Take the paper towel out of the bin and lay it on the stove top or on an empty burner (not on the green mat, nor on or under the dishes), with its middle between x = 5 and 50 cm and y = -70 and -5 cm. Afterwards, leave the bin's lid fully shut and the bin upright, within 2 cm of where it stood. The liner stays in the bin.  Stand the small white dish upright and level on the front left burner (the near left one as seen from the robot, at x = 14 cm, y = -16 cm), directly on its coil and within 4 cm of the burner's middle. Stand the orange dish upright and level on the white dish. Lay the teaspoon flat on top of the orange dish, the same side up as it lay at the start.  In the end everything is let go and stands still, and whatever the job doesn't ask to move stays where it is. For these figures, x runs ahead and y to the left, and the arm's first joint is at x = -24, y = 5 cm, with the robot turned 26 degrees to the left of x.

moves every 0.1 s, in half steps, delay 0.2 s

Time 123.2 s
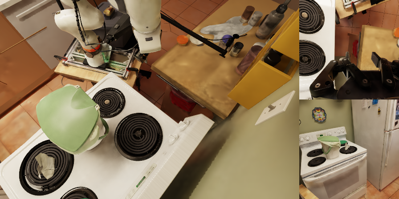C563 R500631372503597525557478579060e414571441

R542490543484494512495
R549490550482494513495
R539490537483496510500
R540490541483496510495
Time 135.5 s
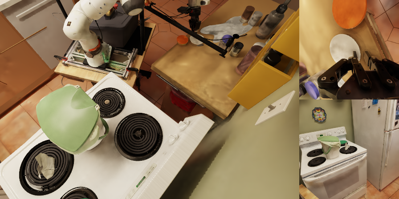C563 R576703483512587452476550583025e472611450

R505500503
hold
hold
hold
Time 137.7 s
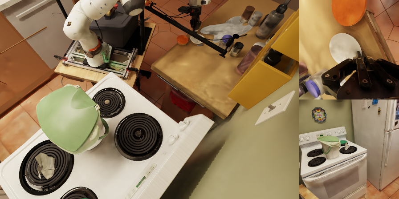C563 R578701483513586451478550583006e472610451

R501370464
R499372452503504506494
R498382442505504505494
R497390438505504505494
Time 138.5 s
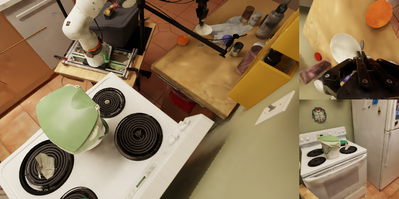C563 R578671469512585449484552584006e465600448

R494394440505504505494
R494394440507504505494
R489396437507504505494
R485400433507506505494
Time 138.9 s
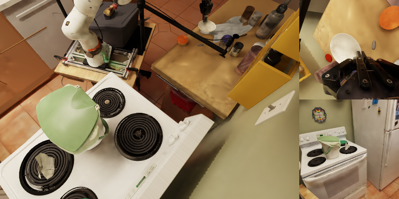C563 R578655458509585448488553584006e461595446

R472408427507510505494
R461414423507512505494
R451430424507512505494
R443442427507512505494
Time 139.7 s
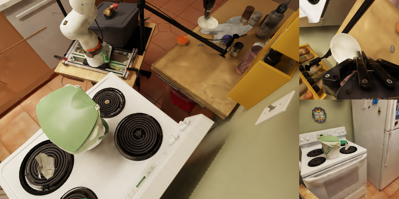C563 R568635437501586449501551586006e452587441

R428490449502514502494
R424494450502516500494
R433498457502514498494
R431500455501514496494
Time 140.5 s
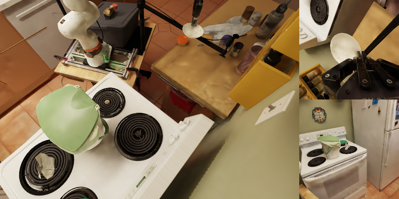C563 R548635421489586450514552585006e437578440

R438504460501512496494
R433506457501514494494
R431508457501514494494
R436506462503512494494
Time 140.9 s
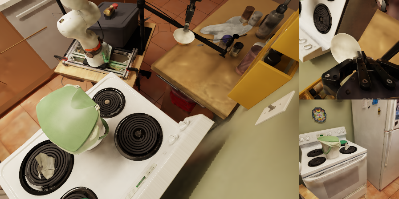C563 R539637413485585450520552583006e429574443

R434510461501512494494
R432512461501512494494
R437512466501510494494
R434516465501510494494
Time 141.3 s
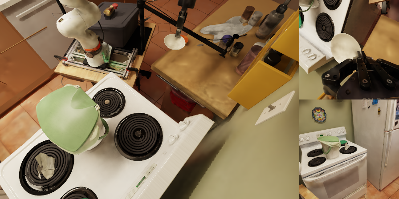C563 R528640406480585452528552581006e422572446

R434518463501510494494
R436518464503508494494
R436522462503508494494
R434524463503508495494
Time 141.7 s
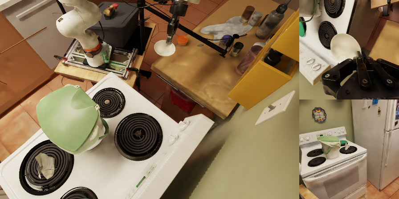C563 R518644399477585453534553578006e416570451

R434526465501506496494
R434530465501506496494
R436532464501506494494
R436534464503506494494
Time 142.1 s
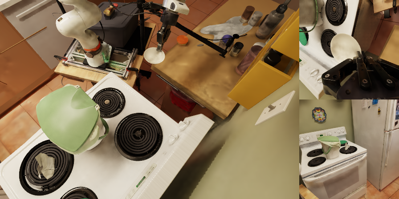C563 R506650392473585455540553575006e411570455

R456520476503502494494
R457520478503502494494
R456522476501502494494
R447530469501502494494
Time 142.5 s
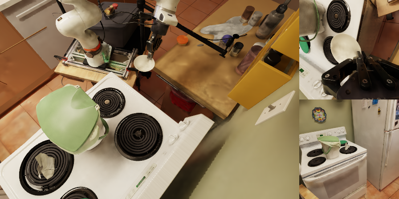C563 R496656386470585456545553572006e407570458

R462522477501500494494
R460522473501502494494
R458522472501502496494
R451528464501504496494
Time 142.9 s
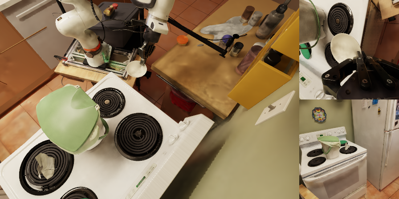C563 R487662382468585458548553570006e405570460

R466520470
R463520467499502494494
R461522463499502494494
R451526456497502496494
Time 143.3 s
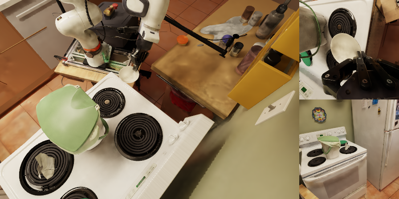C563 R478667377466585461552552568006e403570461

R464516463
R462518461495500497494
R460518459495500497494
R451524452495502497494
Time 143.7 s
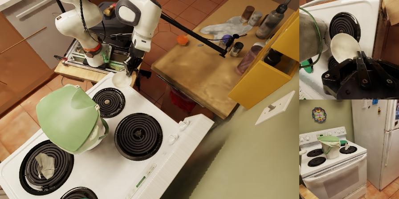C563 R469673372464586463556551565006e403570462

R464516461495502497494
R464518459495502497495
R463522455495502497495
R455528450494504497495
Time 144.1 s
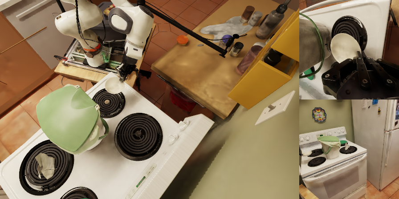C563 R460679368462586465559551563006e403570461

R468522458495502497495
R479536463495502497495
R489544467
R493550467495500497495
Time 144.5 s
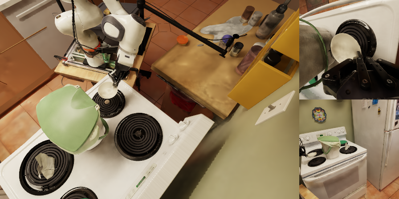C563 R451684363461585466561552560006e403570460

R498546470
R506540473
R515532478
R521526479
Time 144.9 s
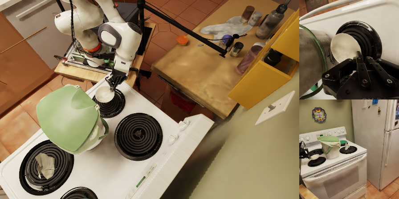C563 R448691361460585466562552558006e405569457

R524520481
R524518481
R524516483
R522516483
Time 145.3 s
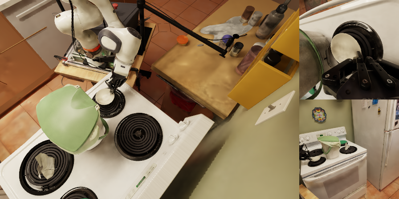C563 R447696361460585466563552558006e407569453

R522514483
R524508483
R524502483
R524498483498496498495
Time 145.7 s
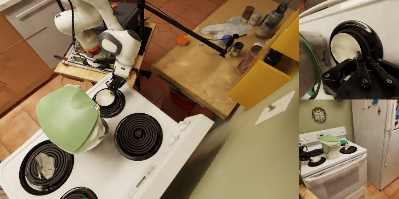C563 R447699360460585466563552558006e408569450

R524496483498494498495
R526494482498494498495
R524494485
R518494487
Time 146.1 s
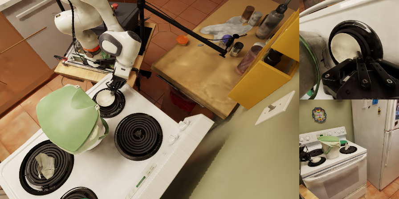C563 R447699360461585466562552558006e409569449

R511498490
R503500495
hold
hold
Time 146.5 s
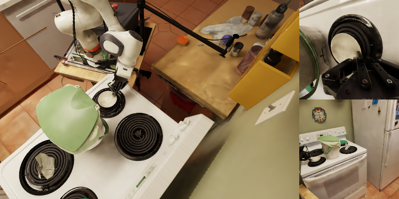C563 R450699358462585465562552559006e409569448

hold
hold
hold
R498498500500500500517
R498498500500500500517
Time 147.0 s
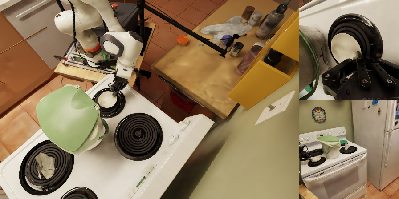C563 R450699358462585465562552559006e409569448

R498498500500500500517
R498498500500500500508
hold
hold
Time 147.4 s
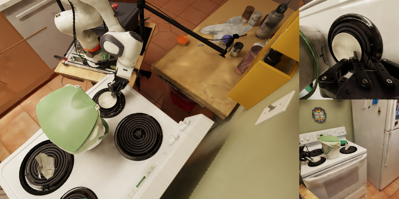C563 R450699358462585465562552559023e409569448

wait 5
R512470514
R526442527
R561422548502494502500
R590408566505488503500
R599420571506484503500
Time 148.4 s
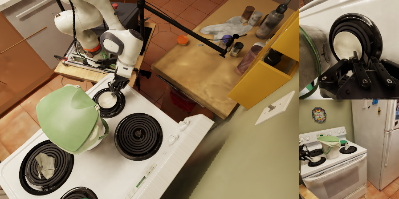C563 R452694359462585464562552559023e408569452

R594438568509484505500
R585454559511484505500
R561474544511490505500
R560478542513490504505
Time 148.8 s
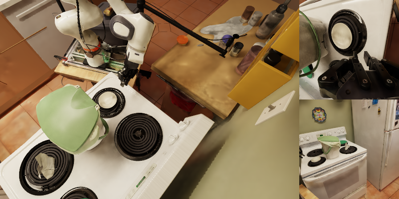C563 R465683367465585461557553563023e406570458

R567478545513488504505
R580474551515486506500
R569482545513490504500
R571480547513490504500
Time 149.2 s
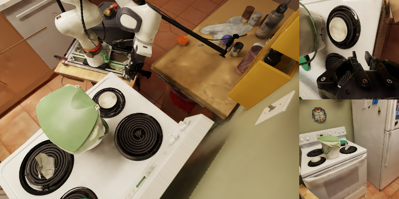C563 R475677372467585459551553568028e407570459

R573480548515488504500
R582476555515486506500
R567482547515490506500
R569480549513490504500
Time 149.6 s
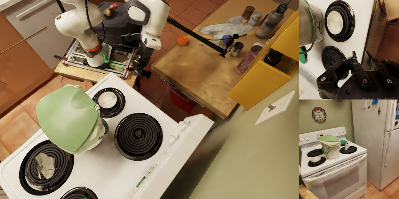C563 R484673376468585459547552572028e408570458

R572478551515490504500
R580474555515488504500
R565480549515490504500
R568478551514488502505
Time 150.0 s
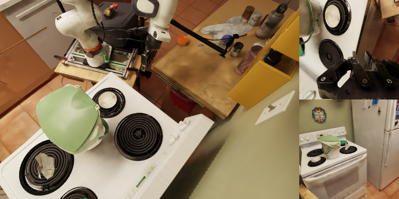C563 R494667382470586458541551576028e410570456

R570476553514488502505
R577468558514486502500
R562476552512490502500
R575466562514486502500
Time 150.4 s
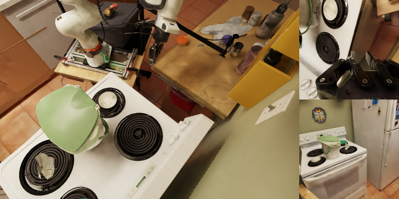C563 R504662387474587457536550579033e412570454

R589456572514484500500
R603442585516480498500
R609436590516478496500
R606432590518478496505
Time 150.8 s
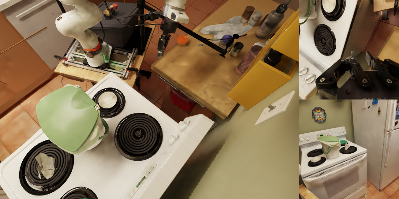C563 R515654395479587456530549582033e414570452

R603432589518478496505
R599436587519480493506
R599440587519480493500
R592454582520480495500
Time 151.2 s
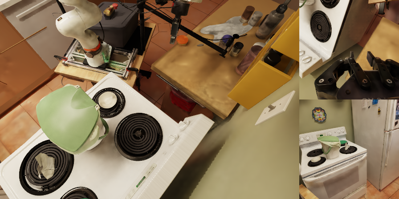C563 R529641406489589456522545586038e418571450

R588468579520480497500
R574482566520484499500
R574498564520484499500
R578508564518484499500
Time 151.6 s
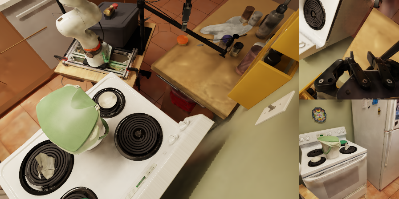C563 R541633417497592460516540590040e422572447

R571512559516484502500
R571526561516484502500
R571538563519484503500
R567542557517486504500
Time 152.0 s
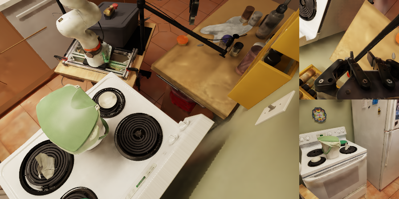C563 R550633425502594466510534594040e428574443

R567554557517486504500
R567564557517486504500
R560562550516488502500
R560570550516488502500
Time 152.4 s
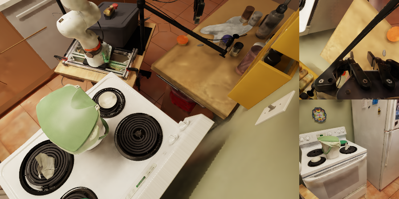C563 R557639433504596472503528596040e435577439

R558576551516488502500
R553572547514490502500
R556576551515490504500
R556580551515490504500
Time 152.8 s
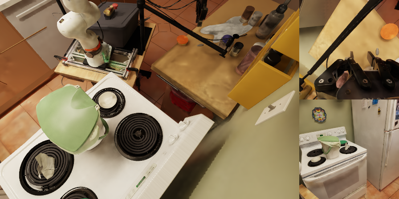C563 R563648439504597478497522598040e441581436

R558586554517488504500
R560590554517488504500
R562592554517488504500
R562594554515488506500
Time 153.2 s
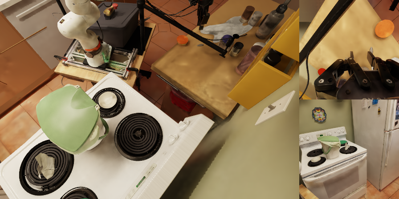C563 R569658445504599485492516598040e448586433

R550574541513490504500
R550574543513490504500
R552576543513490504500
R555584549513488504500
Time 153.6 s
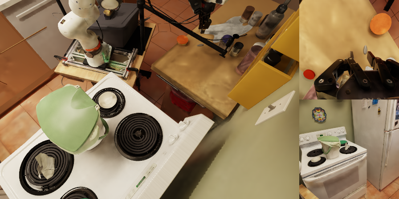C563 R575668451503600491487509599040e456593431

R546570540511490505500
R544580538509492505500
R541582533508492503500
R541584531508492503500
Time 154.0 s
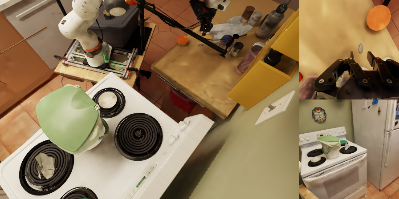C563 R580677457501600496483504598040e462599431

R536580529506494503500
R529574522505496503500
R525564519
R518556516
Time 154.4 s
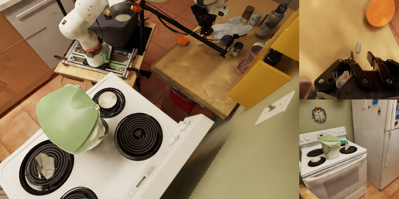C563 R583687459500600499481501598040e466605431

R516548512
R514544510
R514540510
R512540510
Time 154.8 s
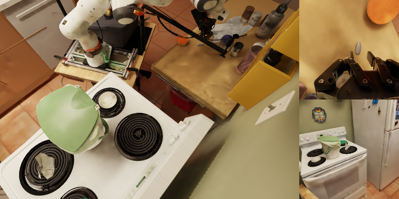C563 R584691460500600500480500598040e468608431

R512540510
R512540510
R510534511
R510528511
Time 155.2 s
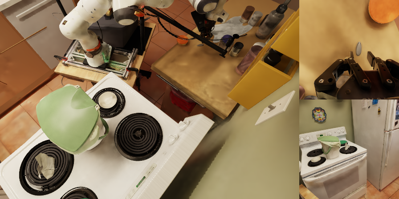C563 R585694460500600500480500598040e469609431

R510524511
R509522509
R509522509
R507522509
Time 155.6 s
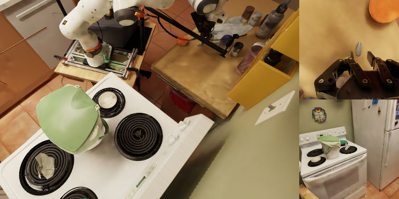C563 R585695460500600500480499598040e469610431

R507520509
R505514507
R504506501
hold
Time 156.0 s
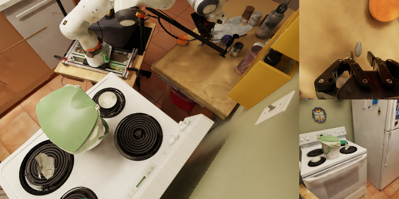C563 R586698462499600500480500598040e470611432

R499496496
R498496498
R496498501
R496500501
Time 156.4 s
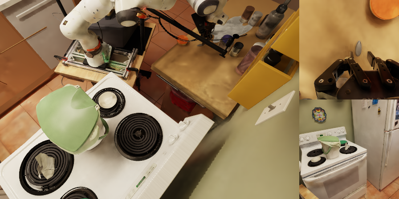C563 R586698462500600500480500598040e471612433

R496500501
R496500501
R496500501
R496500501
R496500501
R496500501
R496500501
R496500501
R496500501
R496500501
R496500501
R492510499
R490518499
R490524497
R493522495
R499522494
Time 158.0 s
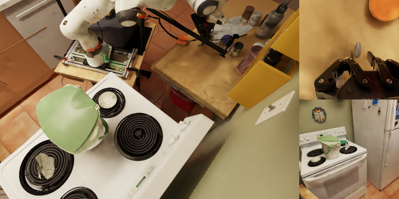C563 R585700462498600500479500598040e471612433

R503520494
R505522493
R505522495
R507520495
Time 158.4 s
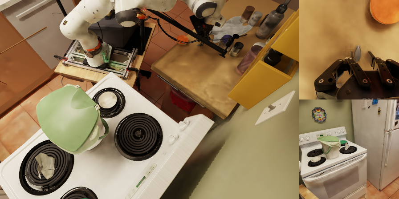C563 R584703462498600500479500598040e471612432

R508516497
R510512497
R510508497
R510506497
